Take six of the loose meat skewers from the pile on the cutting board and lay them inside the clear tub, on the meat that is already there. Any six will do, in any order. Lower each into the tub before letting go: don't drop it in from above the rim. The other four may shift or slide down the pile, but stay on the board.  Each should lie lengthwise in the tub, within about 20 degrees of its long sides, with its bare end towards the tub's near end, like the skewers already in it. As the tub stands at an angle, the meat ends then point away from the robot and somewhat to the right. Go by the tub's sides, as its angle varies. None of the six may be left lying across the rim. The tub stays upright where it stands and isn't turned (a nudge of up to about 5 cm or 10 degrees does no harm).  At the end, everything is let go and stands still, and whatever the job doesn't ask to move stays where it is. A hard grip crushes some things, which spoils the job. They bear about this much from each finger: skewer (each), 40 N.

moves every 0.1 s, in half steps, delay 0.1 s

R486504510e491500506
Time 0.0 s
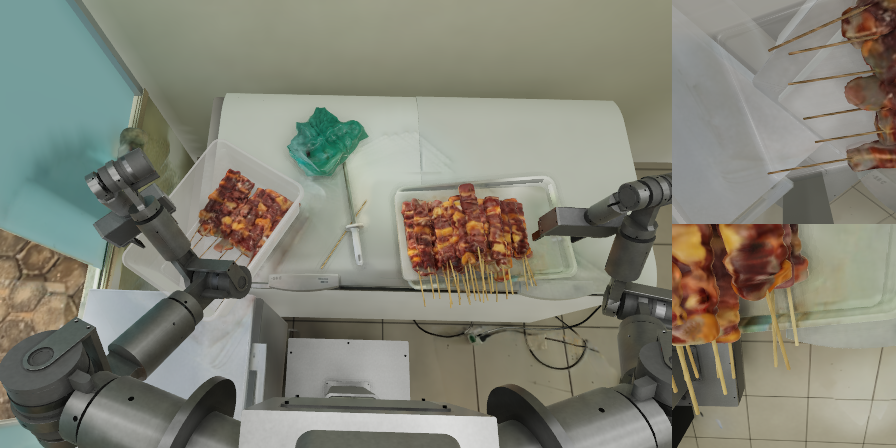C571 R644771335497600502600503497096e669757292 L380771339499600500577501564096e418755305

R449512535497496503500e471498525
R405520559495492505500e445492546
R372524577497490505500e426484561
R355524583496488501500e416474569
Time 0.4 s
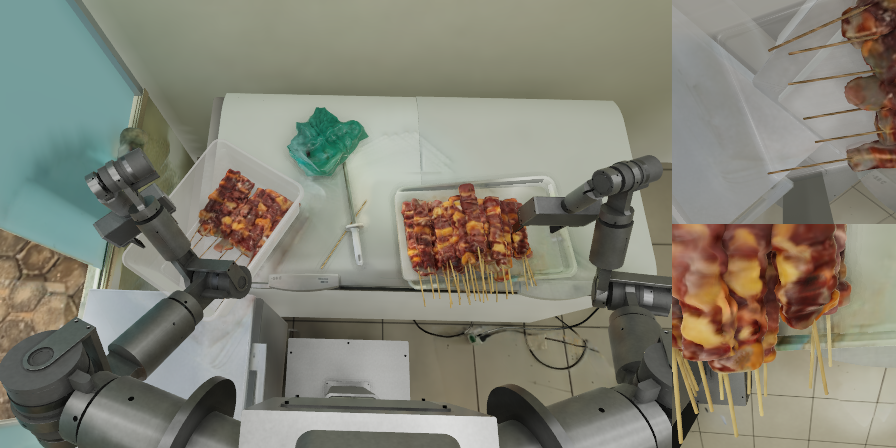C571 R625776347494600499600506502096e659755300 L380771339499600500577501564096e418755305

R360520578497490497500e416464571
R381512569502492491500e424458563
R408508555504494491500e440462549
R449502535503498495500e464474529
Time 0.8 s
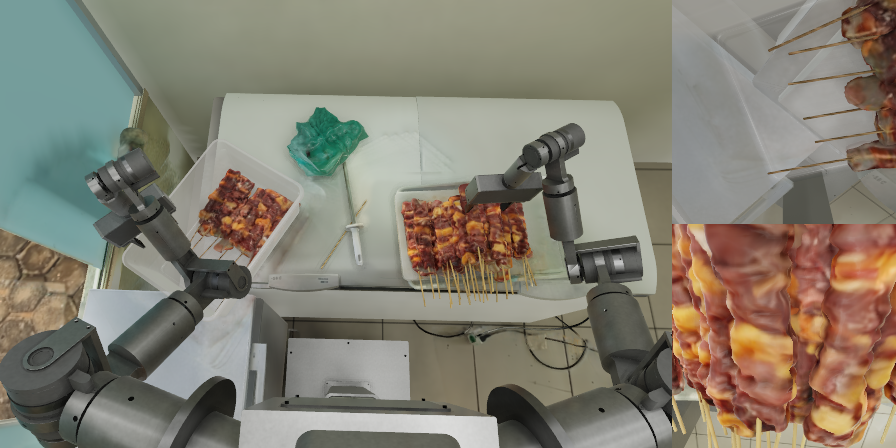C571 R599780362499600499600501508096e645749312 L380771339499600500577501564096e418755305

R482498512e486490511
R497498503
hold
hold
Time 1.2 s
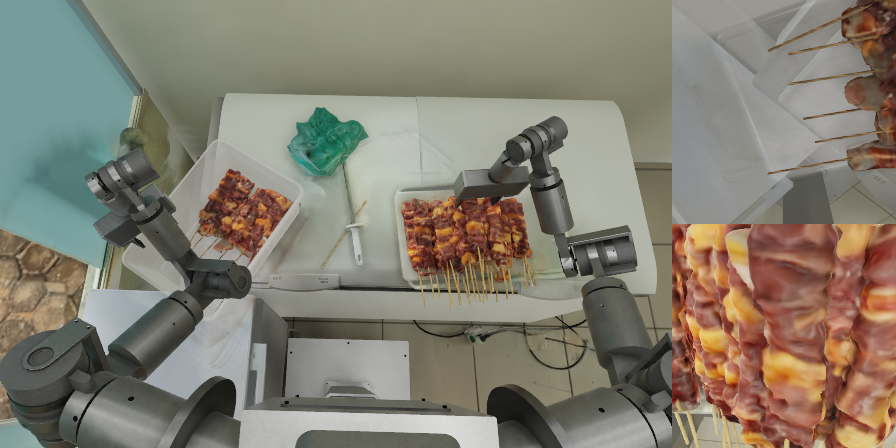C571 R597779364499600500600501508096e642747314 L380771339499600500577501564096e418755305

hold
R502508500500500500495
R504516499500500500495
R503518497500500498490
R503520497500500498490
R504520499500498500490
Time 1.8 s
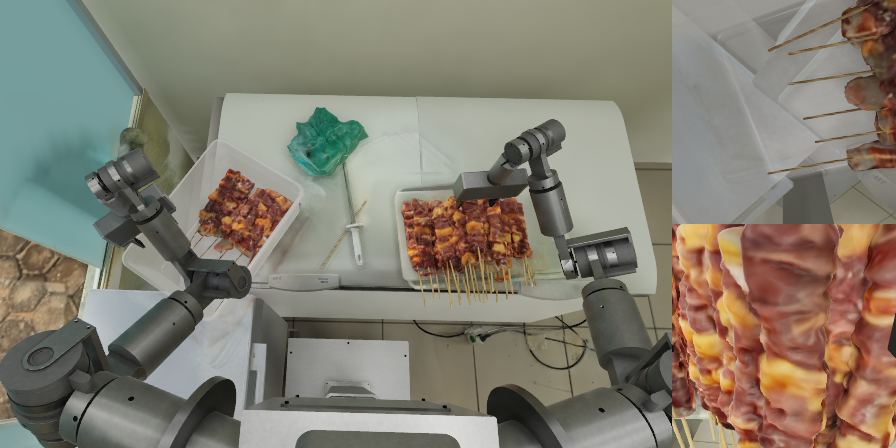C571 R597783364500600500600500508085e642748313 L380771339499600500577501564096e418755305

R506518499500498500490
R506518499500500500490e493516487
R504518499500500500490e489516486
R500522498498500500491
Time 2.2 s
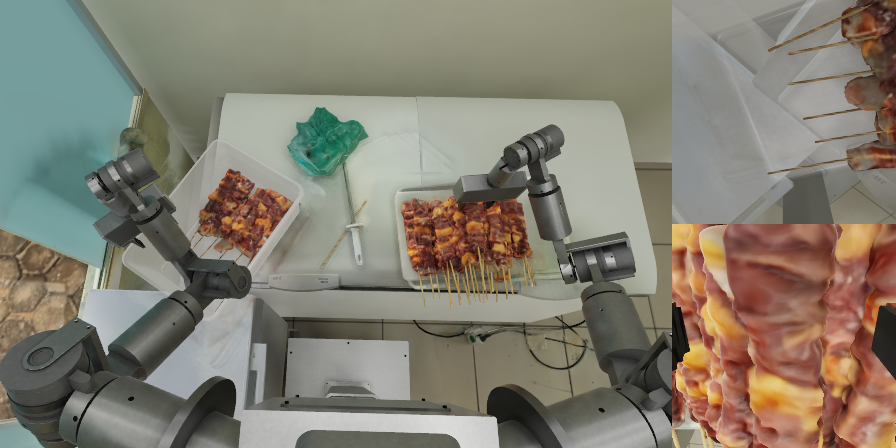C571 R598787364500600500600500509072e642750311 L380771339499600500577501564096e418755305

R500526500500500500494
R500528500
R501526498
R501516498
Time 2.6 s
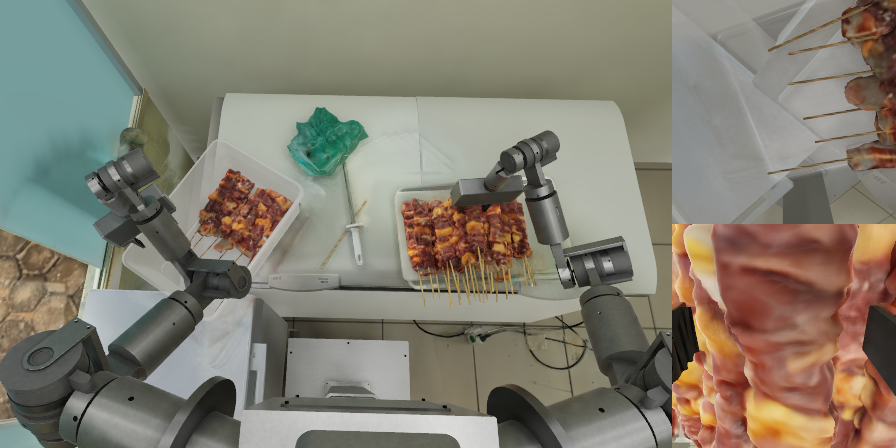C571 R598793364500600500600500508067e642753308 L380771339499600500577501564096e418755305

R502510500
R500504500500500500495
R500500500500500500495
R500500500500500500490
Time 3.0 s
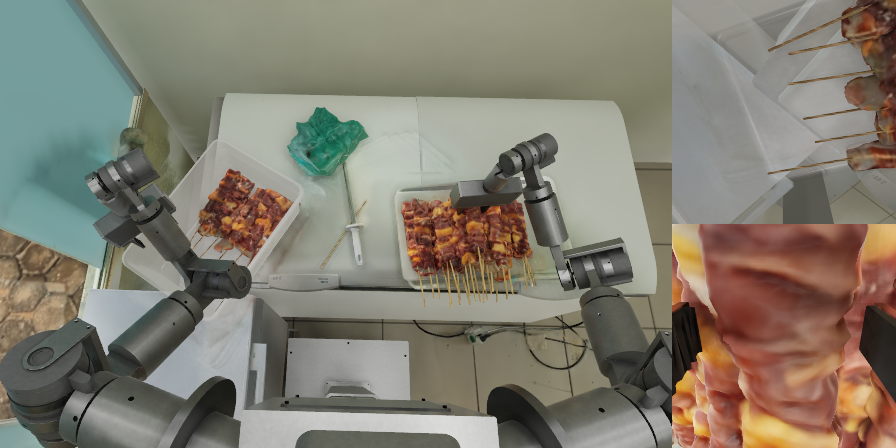C571 R598794363500600500600500508063e643754308 L380771339499600500577501564096e418755305

R500500500500500500495
R500500500500500500490
R500500500500500500495
R500500500500500500490
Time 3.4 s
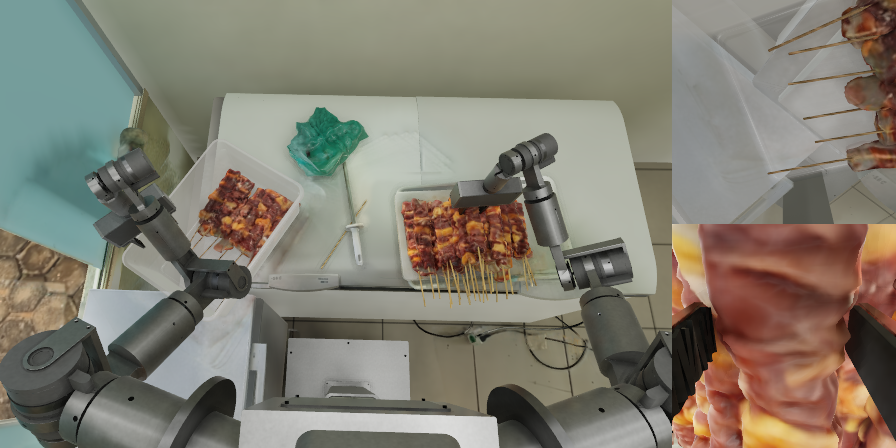C571 R598794364500600500600500508051e642753308 L380771339499600500577501564096e418755305

R500500500500500500495
R500456500500500500490
R500412500500500500495
R484402502500500500490
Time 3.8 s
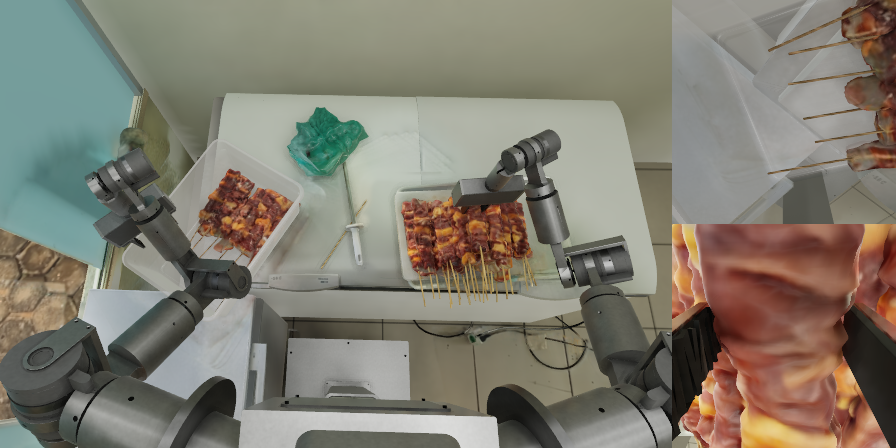C571 R598785363500600499600500508048e640751311 L380771339499600500577501564096e418755305

R469402499500500500495e449460537
R478442501502500501495e465478518
R490488500500498502495
R500500500500500500505
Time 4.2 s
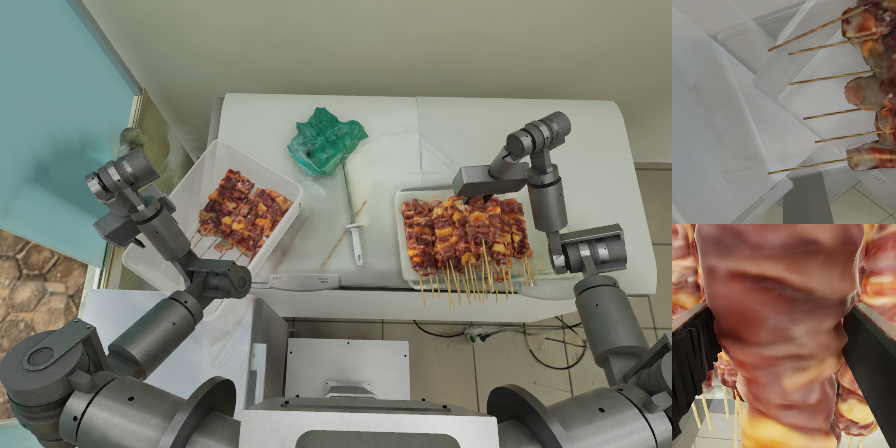C571 R594772363500600500600500509048e635745316 L380771339499600500577501564096e419755305

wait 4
L508490525507506503500e501496504
L536458584522520507500e505484513
L579422642538536512500e510470524
L622396660546546512500e515462527
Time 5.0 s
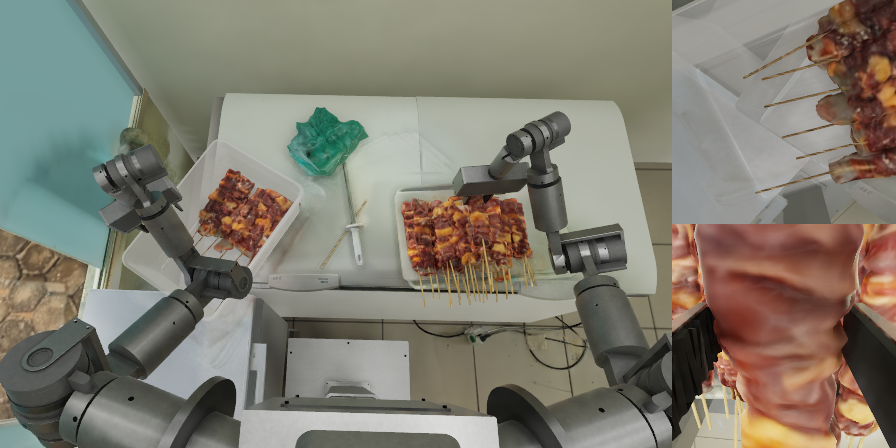C571 R594772363500600500600500509048e635745316 L386764352496599512584496554096e419753307

L653388643544546510500e515460527
L649406601532540507500e514464523
L600442550519526504500e510476514
L534480515506508501500e503492505
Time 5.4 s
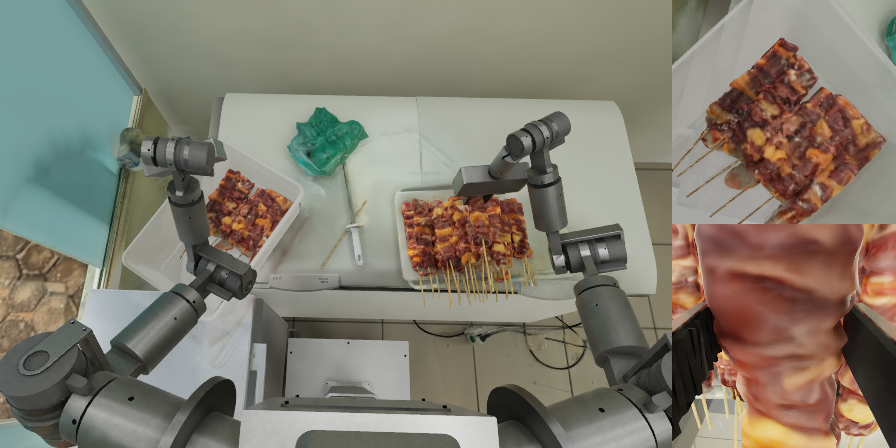C571 R594772363500600500600500509048e635745316 L417743380500591542597490521096e422745312

L505496503
hold
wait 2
L509496502502502500500e500500500
L531486511504506501500e503494503
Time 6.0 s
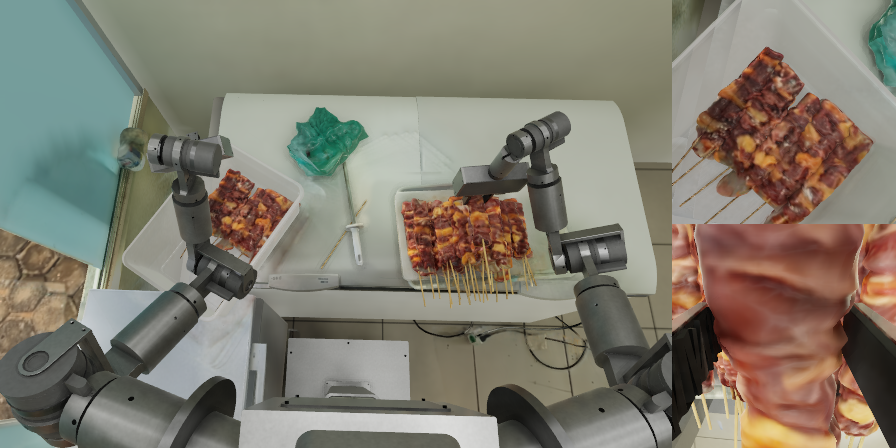C571 R594772363500600500600500509048e635745316 L419742380500590543597490520096e423744313

L560472521509514502500e506488507
L592460526513522501500e509482510
L620454523515526501500e511476512
L645452513515530501500e513472513
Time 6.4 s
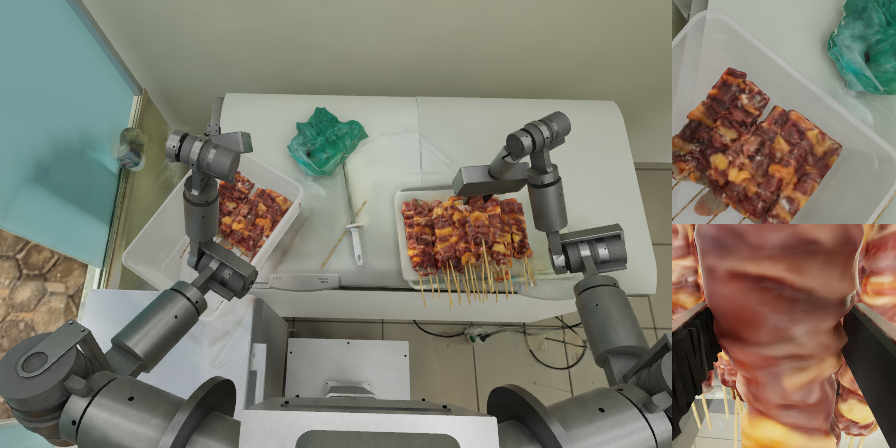C571 R594772363500600500600500509048e635745316 L439734385507586550599490504096e424740315

L662458499513532501500e516468515
L674468480509536504500e518464514
L680484460507536504500e518460514
L675502442501534504500e519460512
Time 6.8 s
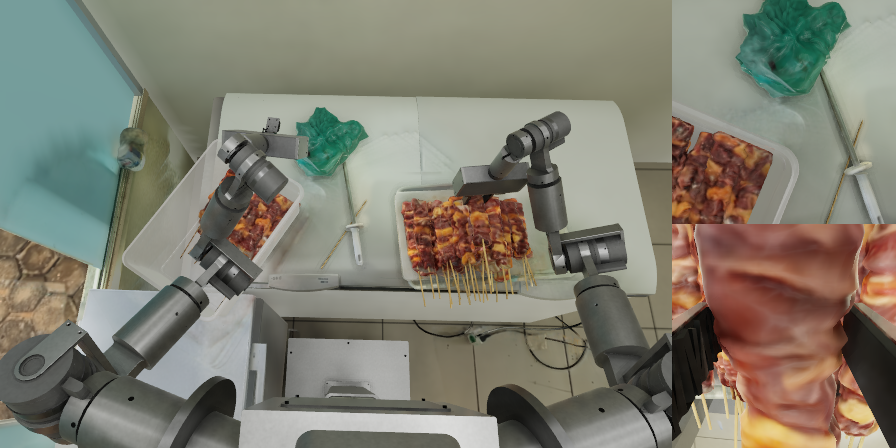C571 R594772363500600500600500509048e635745316 L478727381520582553597491476096e428732318

L663524425496532507500e521458511
L644542415492526510500e521458510
L621560410488522511500e522460507
L594572412486516511500e520464506
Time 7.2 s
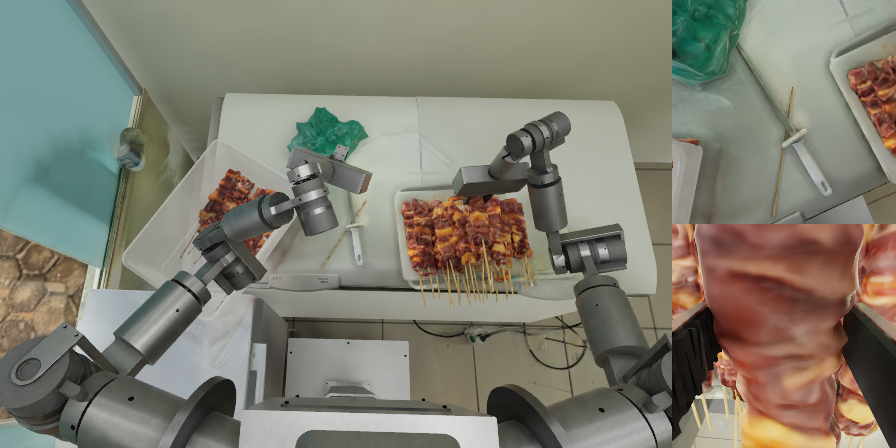C571 R594772363500600500600500509048e635745316 L511737362526587542590495456096e433723320

L569578418485510514500e519464504
L548578425485506516500e519466502
L530574437487502513500e516472500
L517566451488498511500e513478501
